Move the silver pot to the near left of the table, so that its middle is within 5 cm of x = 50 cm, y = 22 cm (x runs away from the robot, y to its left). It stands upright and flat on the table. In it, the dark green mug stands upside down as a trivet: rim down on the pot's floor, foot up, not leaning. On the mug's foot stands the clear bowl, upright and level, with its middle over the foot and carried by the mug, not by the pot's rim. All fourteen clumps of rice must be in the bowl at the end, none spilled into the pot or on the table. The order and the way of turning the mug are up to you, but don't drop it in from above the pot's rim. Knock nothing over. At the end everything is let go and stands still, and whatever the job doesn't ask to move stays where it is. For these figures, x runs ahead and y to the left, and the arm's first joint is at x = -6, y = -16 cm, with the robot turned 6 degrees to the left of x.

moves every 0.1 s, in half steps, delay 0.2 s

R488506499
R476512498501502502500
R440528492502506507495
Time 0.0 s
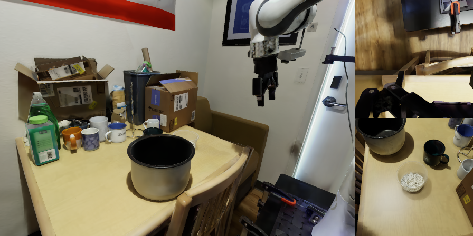C518 R586537408524597496427516434090e624439309

R406542487504510509495
R368560481503512511492
R347570477505514514500
R334578478504516516491
R334582478504518516495
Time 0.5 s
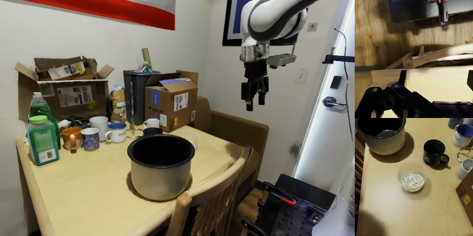C518 R570544405518598497423513437080e620438313

R334582480502518515491
R334582480502520515495
R335578482502518515492
R334574486503518513500
R351564491503516513494
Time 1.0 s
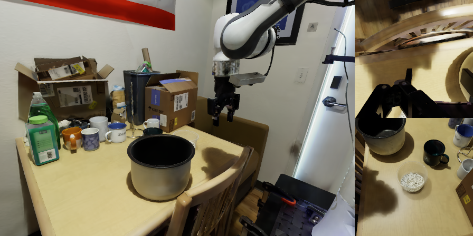C518 R540559400507600499417506445070e608437324

R369556493501516511500
R401540498500512508500
R427528503500510506500
R453514506501506504500
R470504504
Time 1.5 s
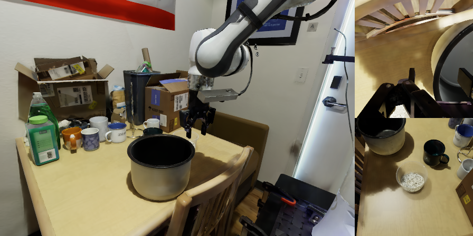C518 R519569397501600500413501451063e596438333

R481498503
R483496502
R485496500
R485498500
R488498499
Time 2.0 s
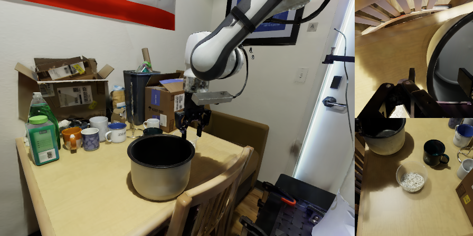C518 R517570398501600501412501452063e593439335

R490500499
R494502500
hold
hold
hold
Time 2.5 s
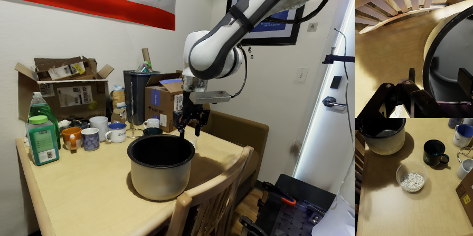C518 R515570397500600500412500453063e592439335

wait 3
R503508511
R502520523
R503534526500500500486
R506544524498500499486
R506546522498500499488
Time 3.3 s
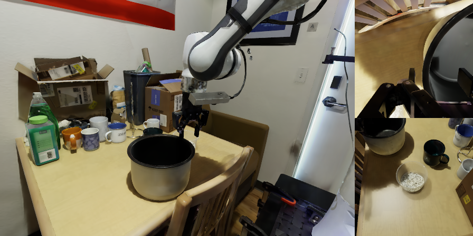C518 R515571398500600501412500453062e591439336

R505540518
R506532516
R504526516
R506522514
R506520514
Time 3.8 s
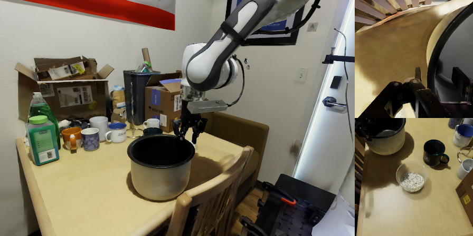C518 R515578400500600500411500454049e587441340

R506520514
R507516512
R507510512
R508506510
R508502510
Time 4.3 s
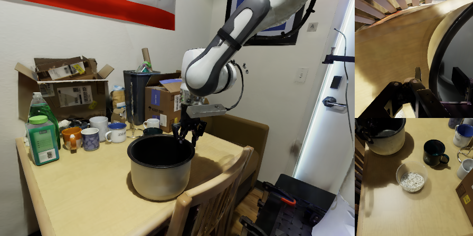C518 R514582401500600500411500455049e585442342

R508500510
R508500510
R506500508
R505500505
hold
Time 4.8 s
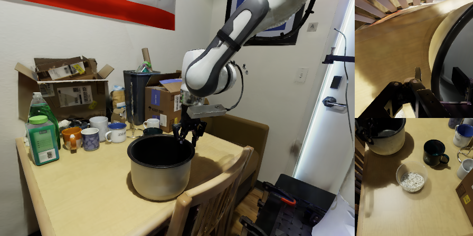C518 R515582402500600500411500454049e585442342

hold
hold
hold
R501500498500500500460
R499500498500500500460
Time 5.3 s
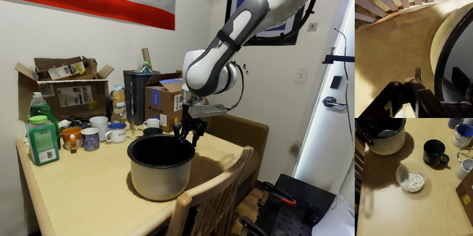C518 R515582402500600500412500453049e585442343

R498500499500500500460
R498500499500500500464
R500500500500500500474
R501500498500500500483
R501500498500500500485
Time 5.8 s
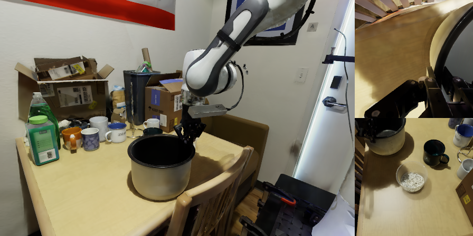C518 R515582402500600500412500453015e585442343

R501500498500500500485
R501500498500500500485
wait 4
R493500494
R486498490
R466496478
R445494464
R419494449
R398492439
R388494432
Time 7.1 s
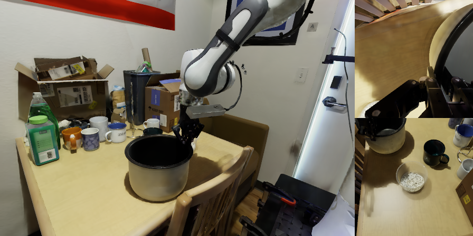C518 R511582399499600500412499452015e583443342

R384494433
R384494433
R385494435500504494490
R390494441500504494490
R392494446502502494490
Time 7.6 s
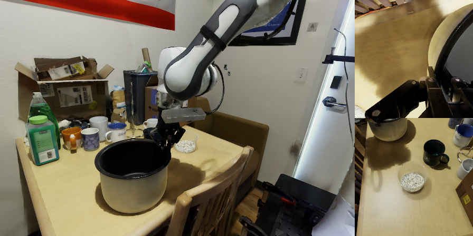C518 R490582385497600499412497452015e575446342

R405496453502502494490
R414496458502502494490
R430498468502502492490
R444500477502502492490
R461500485502504492490
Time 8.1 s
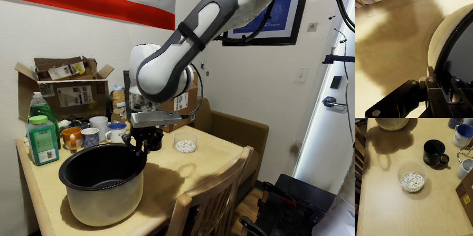C518 R474582375497600499412497452015e568449342

R475500491504504495490
R486500496504502495490
R494500498504502495490
R498500501502502494490
R498500501502502494490
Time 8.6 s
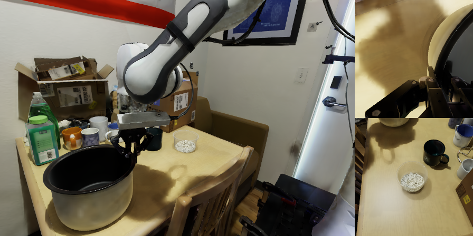C518 R468582372497600499412497452015e564452342

R500500500502502494490
R500500500502502494526
R500500500502502494526
R502500501502502494525
R501500502501500496516
R501498502501500498507
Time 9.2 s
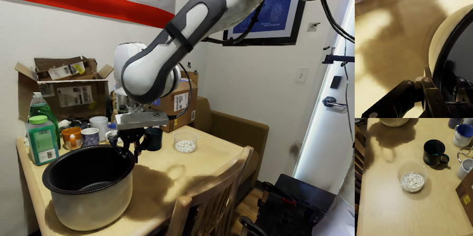C518 R467582372499600499412499453033e563452342

hold
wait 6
R504486499
R504474499
R503442505
R503414511
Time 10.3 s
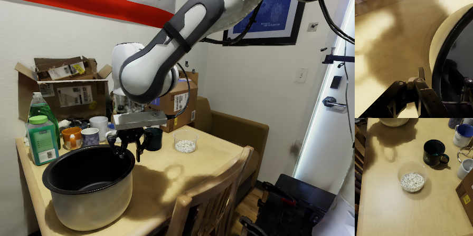C518 R467582372500600500412500453040e563452342

R500412546501506502500
R502422577499510502500
R500458622499514502500
R496490650498516501500
R490516667496516501500
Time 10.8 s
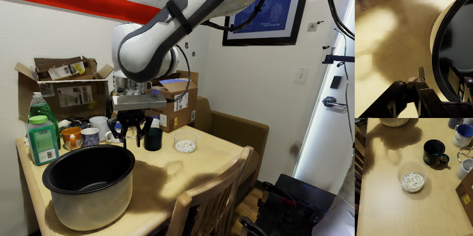C518 R467569381500600502410501457040e566451343

R480534671496516501500
R472544671496518501500
R467546667495518503500
R465548667497520503508
R464550669497520503508
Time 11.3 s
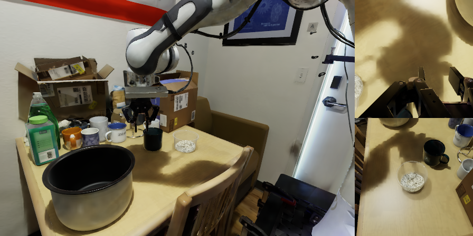C518 R468571413501600503405502470040e561459353

R463552666499522504514
R462556664500522506508
R463554643500520506511
R464550625500518506505
R467540591499514504505
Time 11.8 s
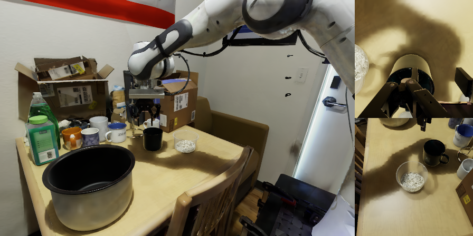C518 R467577440502600505401502483057e554473365

R468530566499510504500
R471520538498506506500
R475512522498504506500
R482508512498504506500
R488506507
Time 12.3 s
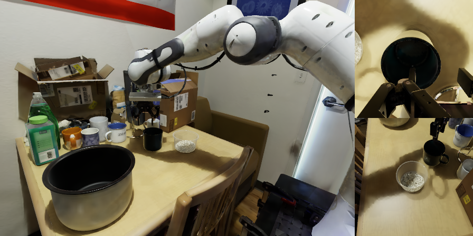C518 R464582455502600506401502490063e550487372

R490506506
R493508504
R495508505
R497508503
R498504501
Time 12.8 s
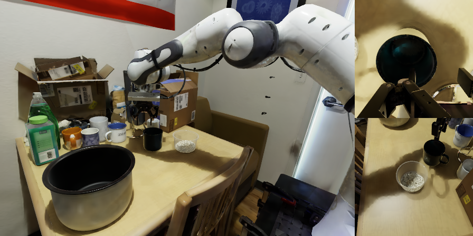C518 R463583455500600506400500492063e550490373

hold
hold
hold
hold
hold
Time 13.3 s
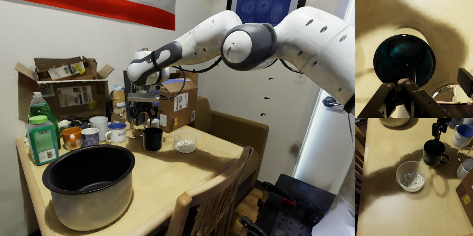C518 R462583456499600506400500492063e549491373

hold
R500514500
R496530501502498499500
R496546501502498499487
R495552503504498501487
R490550506504500501490
R488542507505500504500
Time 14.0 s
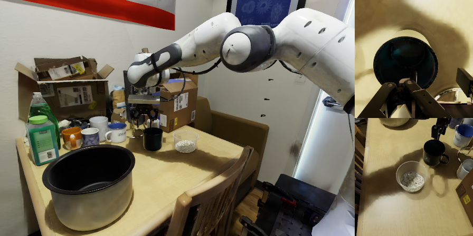C518 R463588455501600504400501491050e549492373

R487534509505500504500
R487528509505500504500
R487524509505500504500
R487522511507500504500
R487522511507500504500
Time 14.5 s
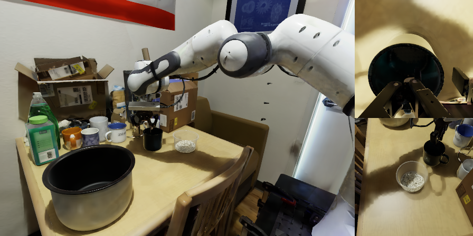C518 R464594455501600504400502491050e548496374

R487520511505500504500
R487516509505500504500
R487510509505500504500
R487506509505500504500
R487504509505500504500
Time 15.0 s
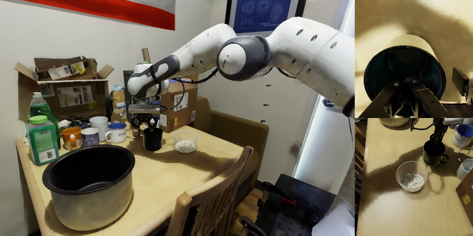C518 R463597455501600504400502491050e548497374

R487504509505500504500
R489504509505500504500
R490504508505500504500
R493504504
hold
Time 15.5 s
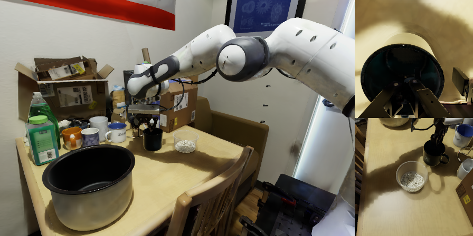C518 R462597456500600505400500491050e548498374

hold
hold
hold
R504498499
R504498499
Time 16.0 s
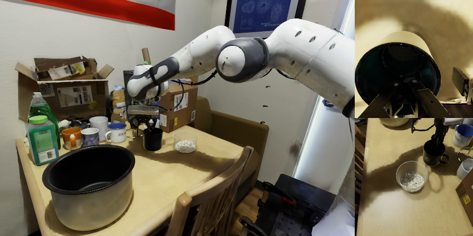C518 R461598456499600507400500490050e547498374

R506498500
R504498499
R504498499
R504498499
R503498497
R503498497500500500460
R503498497500500500460
R503498497500500500460
R503496497498500499463
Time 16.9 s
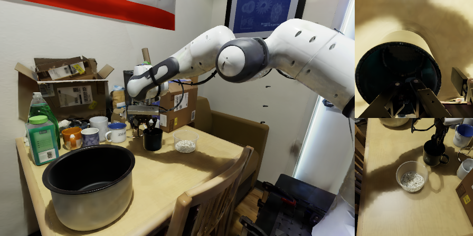C518 R461598456499600507400500491037e547498374

R502496499498500499473
R502496499498500499483
R503498497498500499490
R503500497498500499490
R503500497498500499490
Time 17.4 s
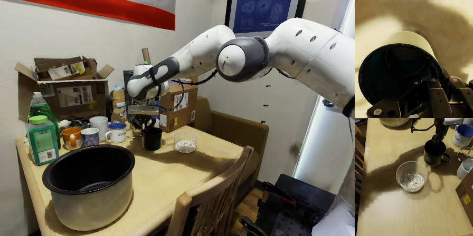C518 R461597457499600507400500491010e548498374

R503500497
R501500496
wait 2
R501492496
R501482498
R503460490498508499490
R505438483498514499490
R516420450494534500490
R525408418489552501490
R539416380487566501490
R552428357489576501490
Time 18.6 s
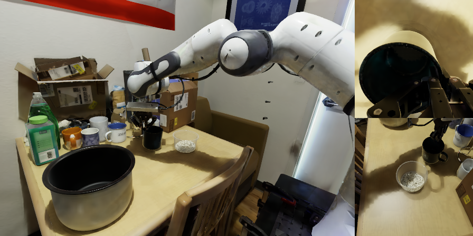C518 R463591452500600505400499504010e549490371

R562448341494580500490
R568464336498580501490
R570472341501576504490
R569474347503574505490
R560472371504564507490
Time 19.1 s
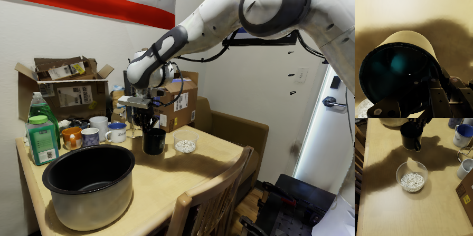C518 R471585425503600499413504549010e554469358

R550470393504556507490
R532468428504542509490
R516470457504530509490
R498470483504518509490
R487472501504510509490
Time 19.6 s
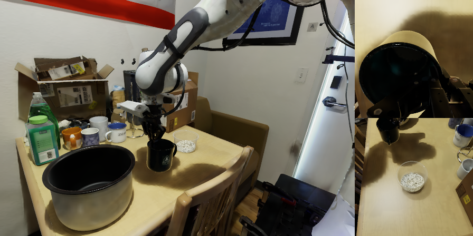C518 R481585405504600498432504573010e560456347

R478474511506506510490
R474476514506504510490
R471478515504504509490
R472476513504502509490
R474478512504502507490
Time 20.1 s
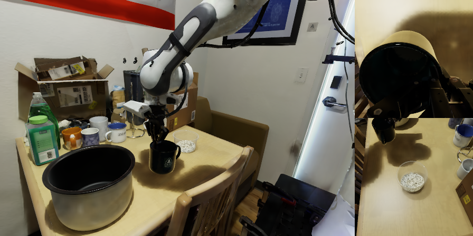C518 R484584402503600499436503577010e563453345

R479484509
R486490506
R491498504
R495502505
R499506504
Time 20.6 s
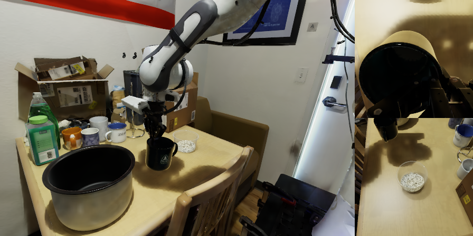C518 R481581403500600500437500578010e564453344

R499506504
R499506502
R499506502
R498506501
R498506501
R498504501
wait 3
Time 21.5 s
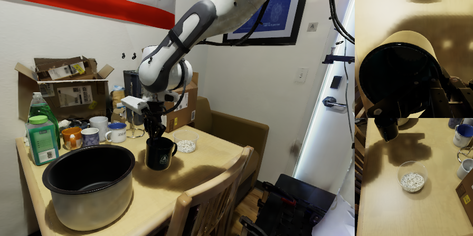C518 R481581404500600501437500578010e563453344

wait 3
R502510499
R502520499
R502548499
R501574498
R498584501
R496584501
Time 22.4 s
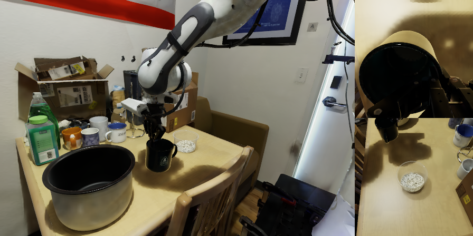C518 R481585404501600500438501578010e561455345

R496564501
R493542502
R493520504
R491508504499496504490
R493506502499496504490
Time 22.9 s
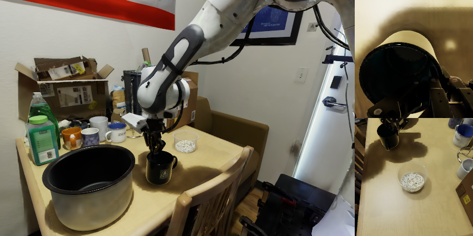C518 R481597403502600500438501579010e556460347

R495506503499496504490
R498506501499496504535
R498506501499496504535
R498506501499496504534
R500508500499496504525
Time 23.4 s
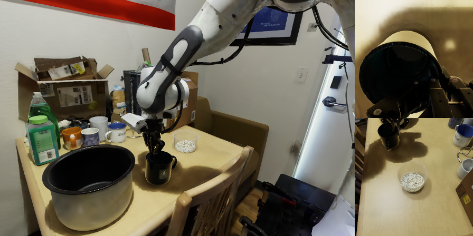C518 R481597404502600500438501579020e556460347

R502510501499498502516
R504510499499498502506
R505508497
R505506497
R505504497
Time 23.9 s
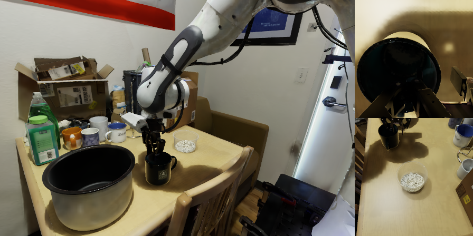C518 R480597404500600500437500578045e556460348

R503500497
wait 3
R502480499
R502462499
R520434501494500507500
R541410503488500513500
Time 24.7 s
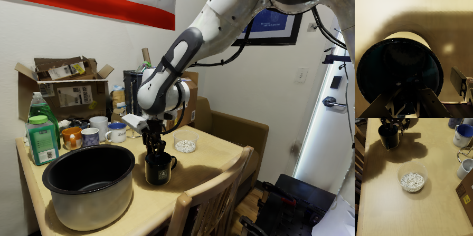C518 R480597404500600500437500577045e558459349

R584420504474500528507
R621438504462500539507
R634466501455498550509
R631488500454498554500
R588514489454498556500
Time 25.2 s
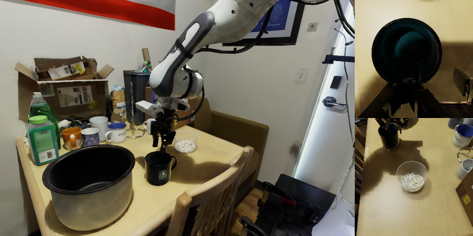C518 R491588407480597485438500578052e568453352

R545532479451496557500
R504546476451496559500
R482562481451496559500
R470568488456496554500
R462570494460496549500
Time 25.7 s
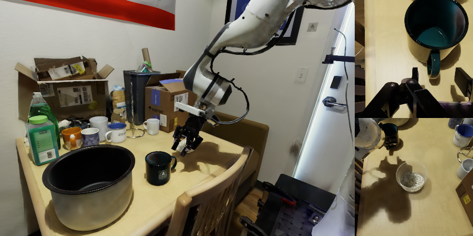C518 R505594405448575459438500579056e578455365

R461556500467496539495
R462540502476498529495
R467520506483498518500
R474504505489498511500
R479494507492498506500
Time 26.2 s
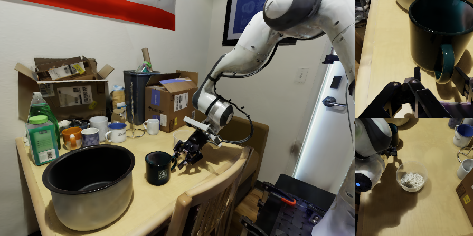C518 R502605403434554448438499578051e578468380

R486490506495498505500
R491490504495498503500
R493492502493498502500
R495496503493498502500
hold
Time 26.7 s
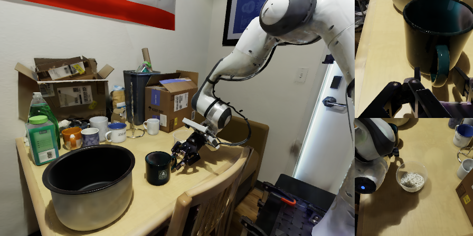C518 R500604403433552447437499578051e578470382

R501504502
R504504501
R504502499
R504500499
R502500499
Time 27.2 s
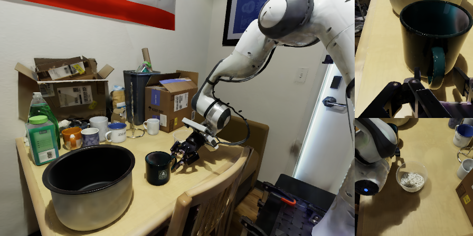C518 R499604404432549446438500578051e578472383

R502500499
hold
hold
hold
R501498498502500499460
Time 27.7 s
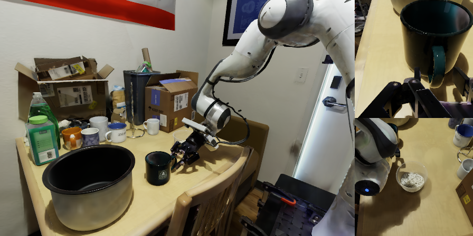C518 R499604404433549445437500578051e578472383

R501498498502500499460
R501498498502500499460
R501498498502500499462
R501498498502500499472
R501498498502500499482
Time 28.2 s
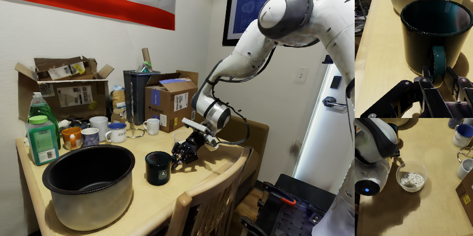C518 R499604404433550445437500578023e578472383

R500498500502500501486
R502498501502500501486
R502498499500500500486
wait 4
R502490501505500495490
R504482501508500492490
R505462504518500480490
R505444504525502469490
R504434501531502461490
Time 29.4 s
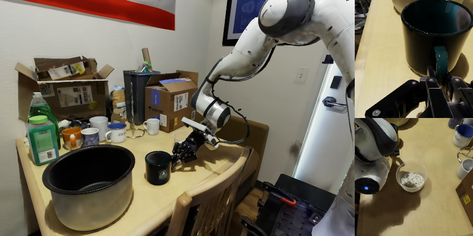C518 R500603404434553446436500577014e577468379

R503430497535502456490
R503430490535502456490
R503434488534502458490
R503438488534504458490
R505442491534504459490
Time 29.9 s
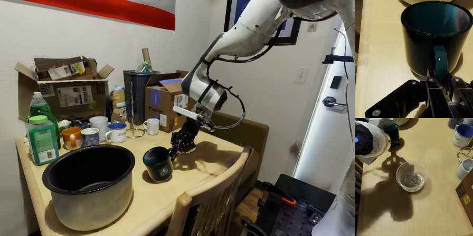C518 R499593405453579461436500577014e576456364

R501450490534504459490
R494456490534504459490
R491462489534504459490
R488466491534504459490
R486470492535504462490
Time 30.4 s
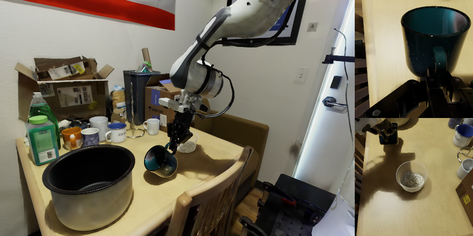C518 R499586403476595479436501576014e576448351

R485470494535504462490
R483478495535502462490
R480484497534502459490
R478490498534502458490
R475496501535504456490
